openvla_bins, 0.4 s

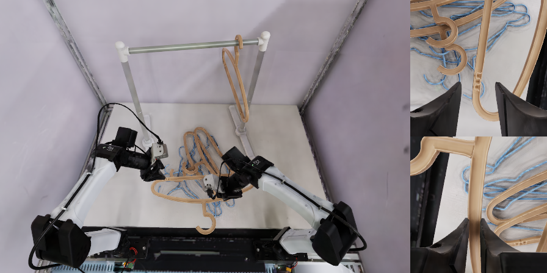R 71 231 826, -54 59 60, -25 -79 56, 12. L -163 135 827, 78 26 57, 20 76 -62, 41. Camera 958, 1 -57 -82

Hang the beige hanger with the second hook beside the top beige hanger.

128 128 128 128 128 129 0 121 134 129 135 126 141 122
